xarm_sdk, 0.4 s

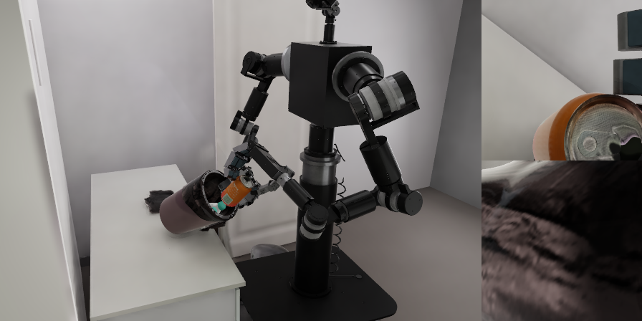R 364 -20 146, 80 -6 -60, -56 -44 -71, 12, tips -113 -69 128, -102 -102 125, -66 -105 120, -45 -125 113. L 369 171 309, 56 -22 -80, 71 -37 60, 48, tips -107 59 136, -121 128 132, -87 135 133, -63 153 126. Base. Camera 787 1321 842, -31 -89 -34, -94 33 0
right.set_servo_cartesian([364.4, -19.6, 146.3, -130.2, -22.5, -76.0])
right.set_gripper_position(92)
right.move_thumb(-113.1, -68.5, 128.0)
right.move_index(-101.7, -102.2, 125.1)
right.move_middle(-66.0, -104.9, 120.0)
right.move_ring(-45.4, -125.3, 113.2)
left.set_servo_cartesian([368.6, 170.6, 309.2, 143.1, -2.9, 64.3])
left.set_gripper_position(356)
left.move_thumb(-107.5, 58.8, 136.1)
left.move_index(-121.4, 128.0, 131.6)
left.move_middle(-86.6, 134.7, 133.4)
left.move_ring(-63.1, 153.2, 125.9)
base.move(0.0, 0.0, 0.0)

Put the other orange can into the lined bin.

right.set_servo_cartesian([353.7, -9.8, 130.0, -127.8, -26.9, -76.6])
right.set_gripper_position(82)
right.move_thumb(-113.5, -67.8, 128.5)
right.move_index(-101.7, -102.3, 125.2)
right.move_middle(-66.2, -105.1, 120.0)
right.move_ring(-45.9, -126.0, 113.3)
left.set_servo_cartesian([346.1, 132.7, 320.9, 132.9, -0.6, 60.8])
left.set_gripper_position(347)
left.move_thumb(-107.5, 58.6, 136.2)
left.move_index(-121.9, 128.5, 131.3)
left.move_middle(-86.2, 134.3, 133.4)
left.move_ring(-62.9, 153.1, 125.9)
base.move(0.0, 0.0, 0.1)
